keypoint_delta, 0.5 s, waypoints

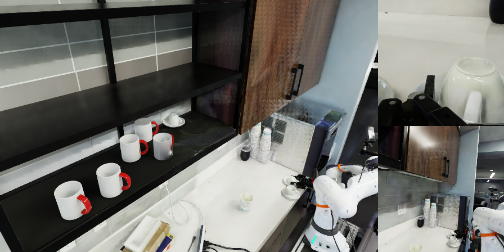R 788 1275 1480, -91 11 40, 40 2 92, 74. Camera 1307, 0 48 88, 100 0 0

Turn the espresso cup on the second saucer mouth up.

R497499498513500529491497476
